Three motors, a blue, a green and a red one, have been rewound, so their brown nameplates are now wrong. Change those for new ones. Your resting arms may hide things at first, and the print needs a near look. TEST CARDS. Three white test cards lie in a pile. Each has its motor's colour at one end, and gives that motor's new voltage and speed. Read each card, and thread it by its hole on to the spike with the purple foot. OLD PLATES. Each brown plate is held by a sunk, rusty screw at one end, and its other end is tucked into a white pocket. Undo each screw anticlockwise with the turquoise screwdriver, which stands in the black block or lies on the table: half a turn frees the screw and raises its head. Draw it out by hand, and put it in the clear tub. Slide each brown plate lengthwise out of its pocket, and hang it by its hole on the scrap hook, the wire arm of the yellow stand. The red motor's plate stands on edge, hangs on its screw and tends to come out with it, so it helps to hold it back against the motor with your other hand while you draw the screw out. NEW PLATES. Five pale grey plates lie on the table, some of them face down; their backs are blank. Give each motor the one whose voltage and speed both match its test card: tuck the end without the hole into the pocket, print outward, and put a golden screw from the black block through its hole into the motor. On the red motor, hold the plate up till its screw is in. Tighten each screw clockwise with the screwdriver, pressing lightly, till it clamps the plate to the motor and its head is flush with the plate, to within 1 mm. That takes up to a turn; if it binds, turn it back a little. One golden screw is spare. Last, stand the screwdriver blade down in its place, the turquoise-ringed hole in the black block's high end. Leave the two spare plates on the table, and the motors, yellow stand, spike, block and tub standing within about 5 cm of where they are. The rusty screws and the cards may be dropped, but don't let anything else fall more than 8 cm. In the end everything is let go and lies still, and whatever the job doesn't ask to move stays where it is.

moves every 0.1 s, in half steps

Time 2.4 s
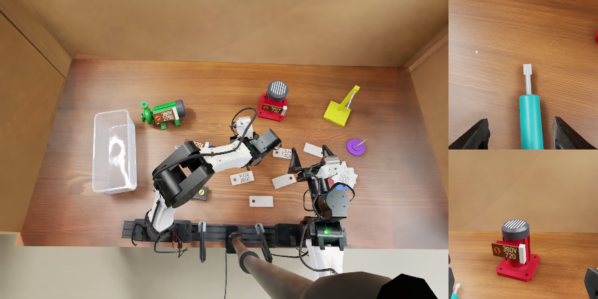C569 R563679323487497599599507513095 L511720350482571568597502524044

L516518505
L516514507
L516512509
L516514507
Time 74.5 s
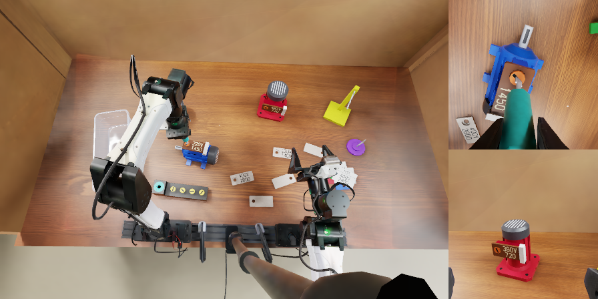C569 R563679323487498599599507513095 L462690338501600501488499599022

L498504502498494500490
L498504502498494500490
L500504502498494500490
L500504502498494500490
L500504502498494500490
L498504502498506500490
L498504502496516500490
L498502500496526502490
L498502500496532502490
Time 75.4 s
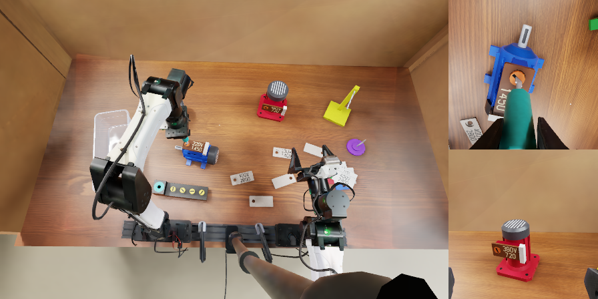C569 R563679323487498599599507513095 L462690338502600501492499600022

L498496500496524502490
L498490500496516502490
L498484500496508502490
L500478504
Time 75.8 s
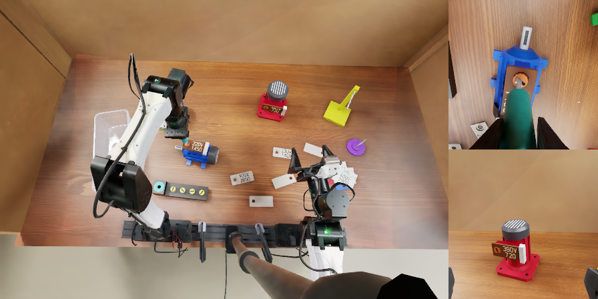C569 R563679323487498599599507513095 L462690337500600498502502600022

L502478506
L502480506
L502480504
L502480504
L502480504
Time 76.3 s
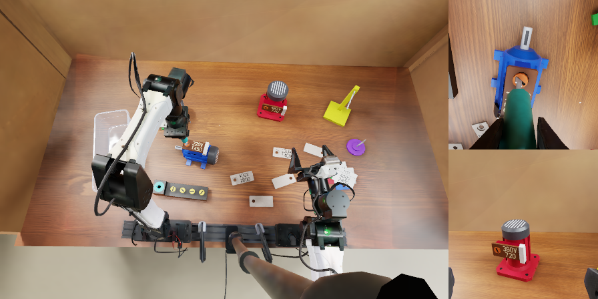C569 R563679323487498599599507513095 L462690337500600497502503600022

L502480504
L502482504
L507486512508500496490
L506490510506500496490
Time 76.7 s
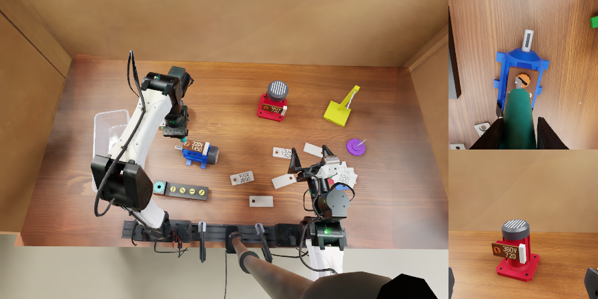C569 R563679323487498599599507513095 L461689337499600497503503600022

L506494506504500496490
L506494506
L506496504
L504498502
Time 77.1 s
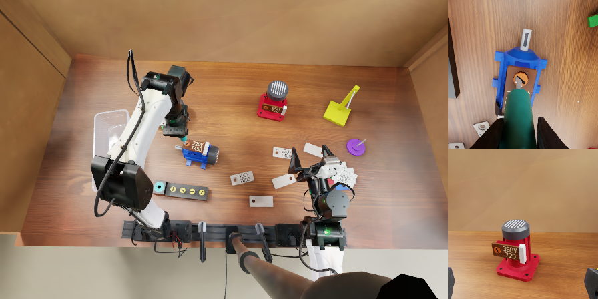C569 R563679323487498599599507513095 L461688337499600498503502600022

L504498500
hold
hold
hold
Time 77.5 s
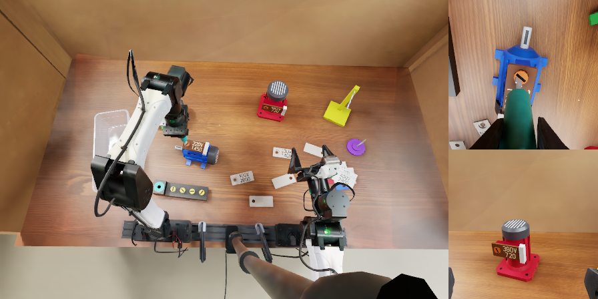C569 R563679323487498599599507513095 L462688337500600498503502600022

hold
hold
L500480500
L500464498
L500468498500548500490
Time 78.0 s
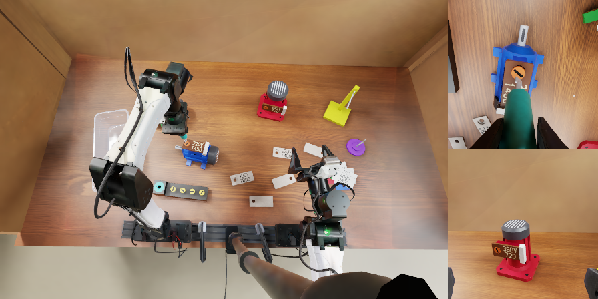C569 R563679323487498599599507513095 L462684338501600500505500600022

L500488498500594500490
L500500496498632502490
L498504494496650502490
L498504496498658502490
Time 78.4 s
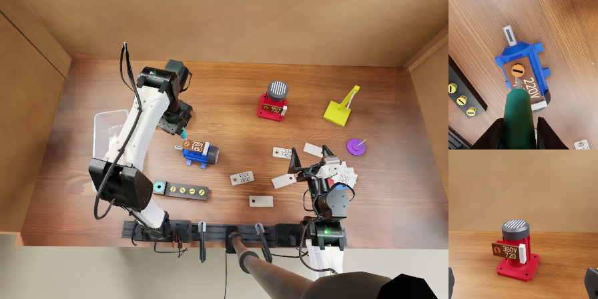C569 R563679323487498599599507513095 L462683338501600500559499580022

L500504496498662502490
L500504496498664502490
L500504496498666502490
L500504496498668502490
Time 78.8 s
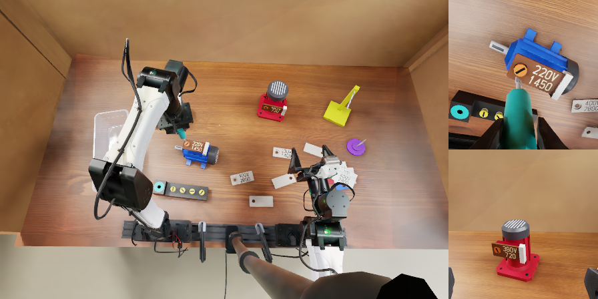C569 R563679323487498599599507513095 L462683338501600500599499514022

L500504496498668504490
L500504498498668504490
L500504498498668504490
L500504496498668504490
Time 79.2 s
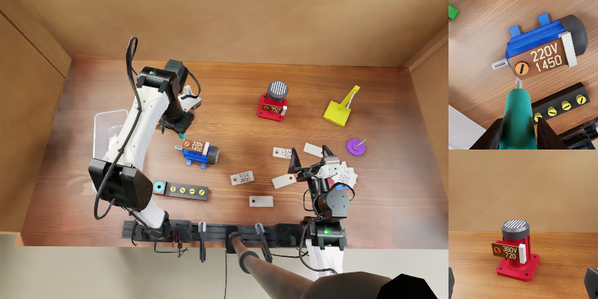C569 R563679323487498599599507513095 L461683338501600501578499438022

L500506496498668504490
L486508505509628512490
L473510513521588519490
L460512510529556523490
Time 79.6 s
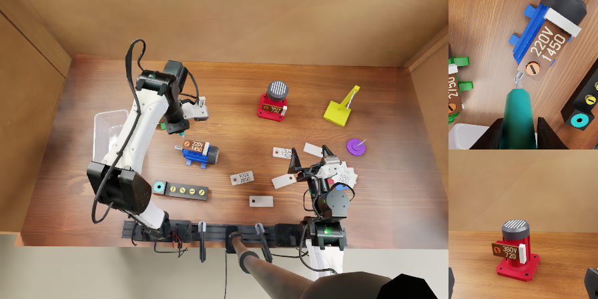C569 R563679323487498599599507513095 L460683341500600510529509405022

L450510502529538525490
L446512501529530527490
L446516503527526527490
L448520501525522529490
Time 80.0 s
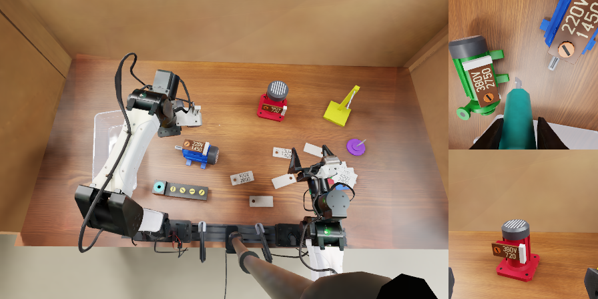C569 R563679323487498599599507513095 L454683345494594532513533406022

L448522501525522529490
L448524501527520529490
L448526501525520529490
L448534499523520529490
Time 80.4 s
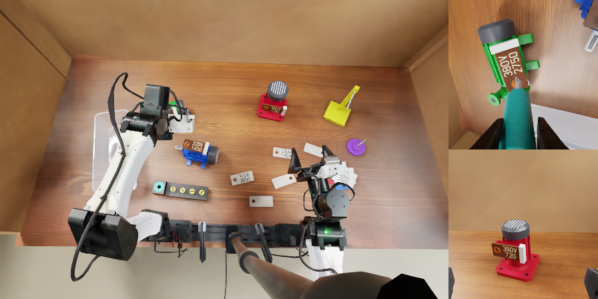C569 R563679323487498599599507513095 L447684348488584553500554416022

L450542498524520531490
L458554496517516529490
L468558494509512526490
L474558491503508522490
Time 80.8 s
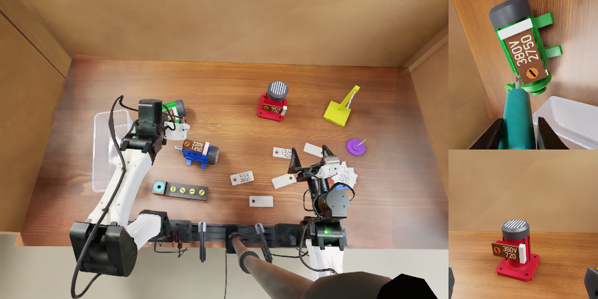C569 R563679323487498599599507513095 L441689351483573567486565426022

L478550491501504518490
L482540491499502514490
L486534493496500510490
L488532497496500506490
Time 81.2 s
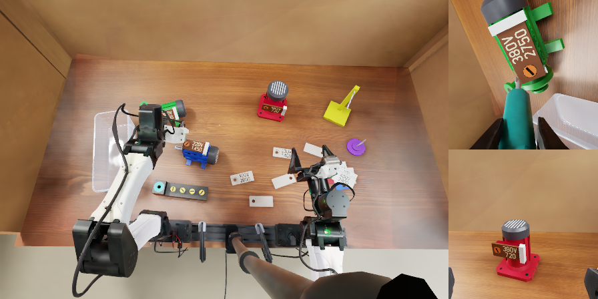C569 R563679323487498599599507513095 L439692352481569569481567428022

L490534498
L492540498494500502490
L494546498492500502490
L496544494490500502490
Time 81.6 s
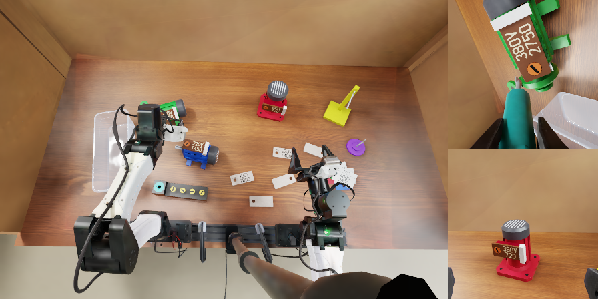C569 R563679323487498599599507513095 L437693353480568571480568429022

L500540492490500500490
L500534490492500500490
L500532490492498500490
L499532488492498500490
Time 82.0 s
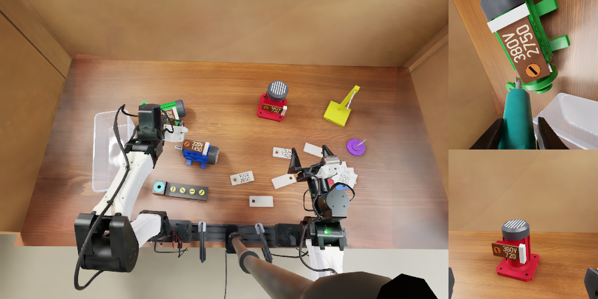C569 R563679323487498599599507513095 L437694353479568570480567429022

L499532488492498500490
L500524492494500500490
L500512496
L500506498
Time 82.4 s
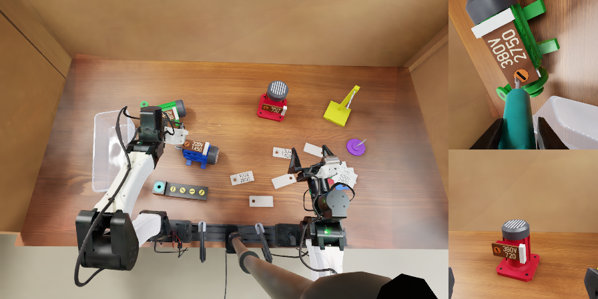C569 R563679323487498599599507513095 L437697352479570568480565427022

hold
hold
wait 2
L500502502
L500506504
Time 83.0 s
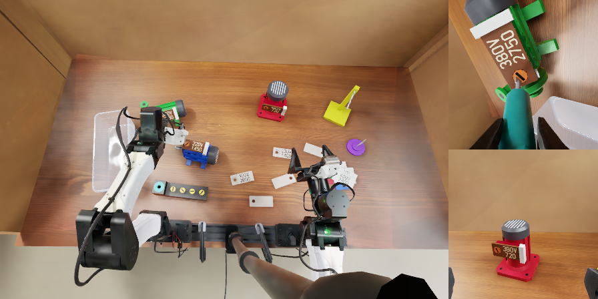C569 R563679323487498599599507513095 L437698352479570568480565427022

L498510504
L498510502
L498510502
L498508502498502500490
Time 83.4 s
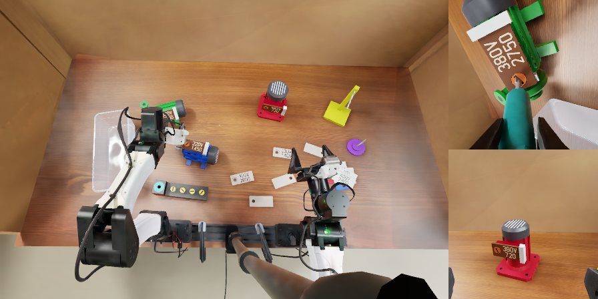C569 R563679323487498599599507513095 L437699353479570568480565427022

L498506502
L498504500
hold
hold
hold
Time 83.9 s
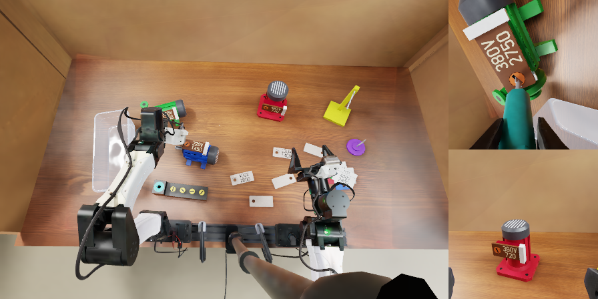C569 R563679323487498599599507513095 L437700353479570568480565426022

hold
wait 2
L502500504
L500500508500498498490
L500500508505482482490
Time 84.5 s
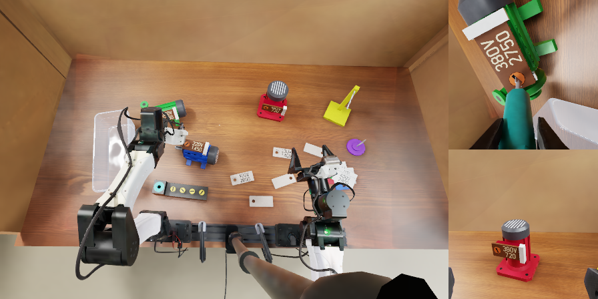C569 R563679323487498599599507513095 L436700353479571568480565426022

L500500508510466465490
L500498508514454451490
L500498508515446445490
L500498508517442441490
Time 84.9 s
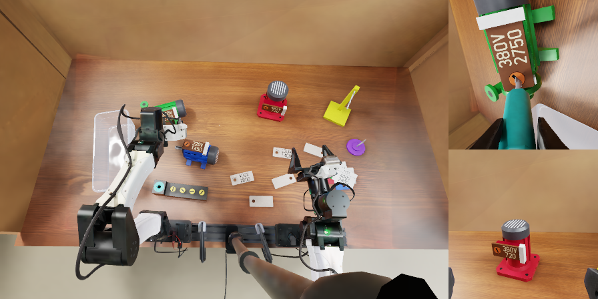C569 R563679323487498599599507513095 L436700353479570568507570429022

L500498508517440439490
L502498508517440439490
L502498508517440439490
L500498506519438437490
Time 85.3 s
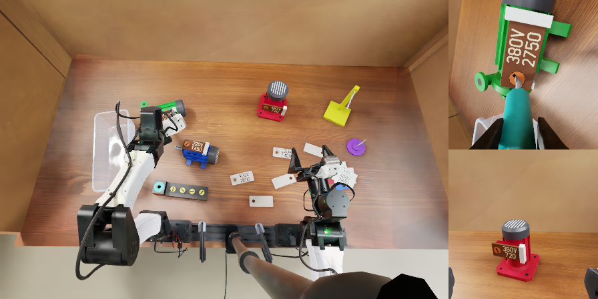C569 R563679323487498599599507513095 L436700353479570568544569442022

L500498506519438437490
L500498506519438437490
L500498506517438437490
L500498506517438437490
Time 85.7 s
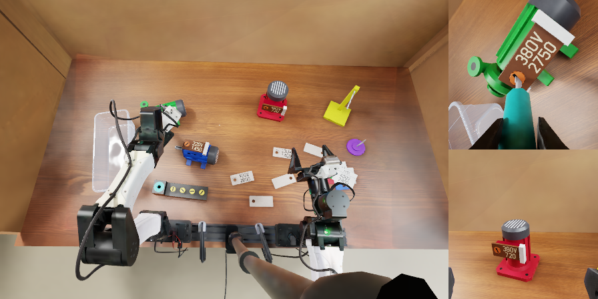C569 R563679323487498599599507513095 L436699353479570568575556465022

L500496506517438439490
L498496506519438439490
L498496506519438437490
L498498506517438437490
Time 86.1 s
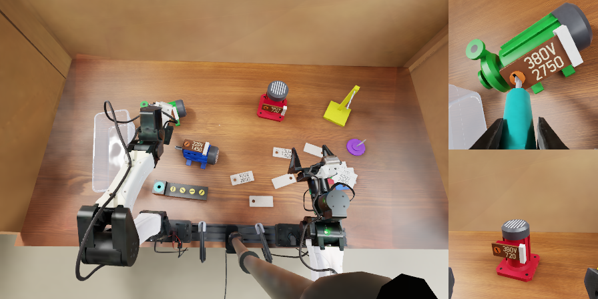C569 R563679323487498599599507513095 L436699353479570568594534494022

L498498506517438437490
L498498506517438439490
L496498504517438439490
L496498504517438439490
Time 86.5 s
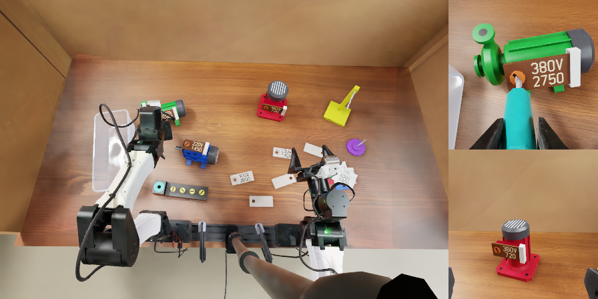C569 R563679323487498599599507513095 L436699353479570568597507523022

L496498504519438439490
L496498504517438437490
L496500504517438437490
L496500504517438439490
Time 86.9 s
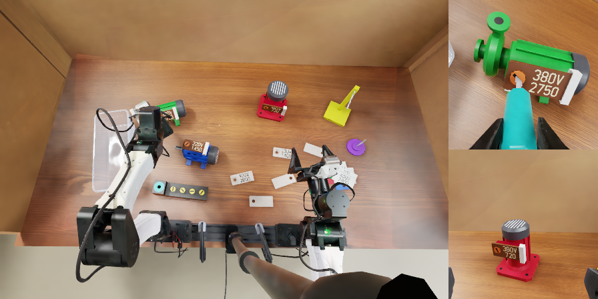C569 R563679323487498599599507513095 L436699353479570568585478549022

L496500504517438439490
L496500502517438439490
L496500502517438439490
L496500502517438439490
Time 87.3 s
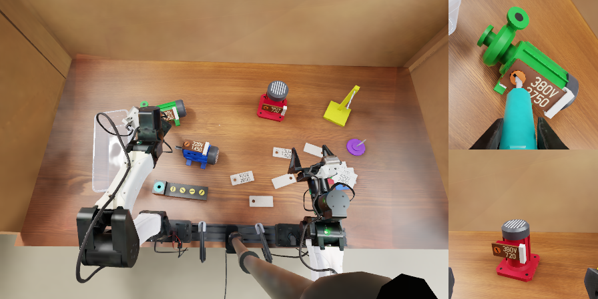C569 R563679323487498599599507513095 L436699353479570568558453566022

L496500502517438439490
L498502502517438439490
L498502502517438439490
L498502502517438439490
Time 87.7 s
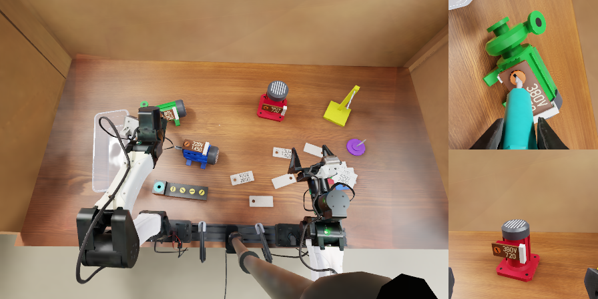C569 R563679323487498599599507513095 L436699353479570568522435573022

L498502502517438439490
L498502500517438439490
L498502500517438439490
L498502500512454455490
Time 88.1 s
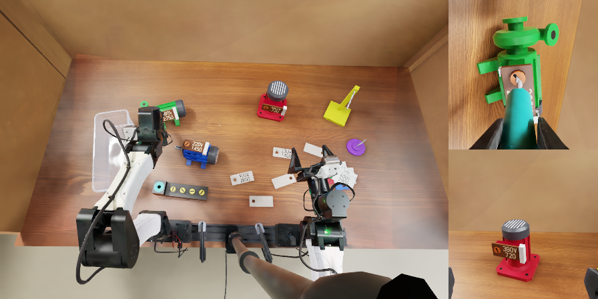C569 R563679323487498599599507513095 L436699353479570568483429568022

L498504502507470472490
L498504502503484486490
L500504502502490492490
L500504502500494494490
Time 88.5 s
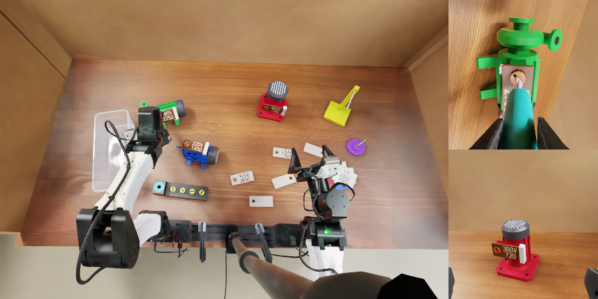C569 R563679323487498599599507513095 L436699352479570568472429565022

L500504502500496496490
hold
L500504502
hold
L500504502
L500504502
L500504502
hold
L500504502496504504490
L498502500495510512490
L498502500493516518490
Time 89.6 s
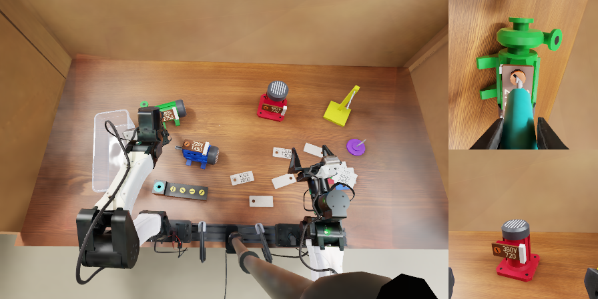C569 R563679323487498599599507513095 L436699352479570568475429566022

L498502500491522522490
L500498496493518518490
L502492492495512512490
L504488490496506506490
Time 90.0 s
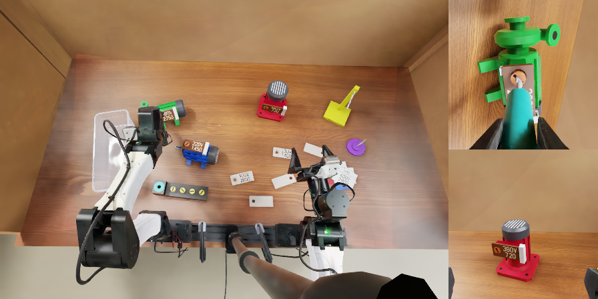C569 R563679323487498599599507513095 L436699352479570568485429569022

L505484486
L506482492
L506484496
L506480502504502504490
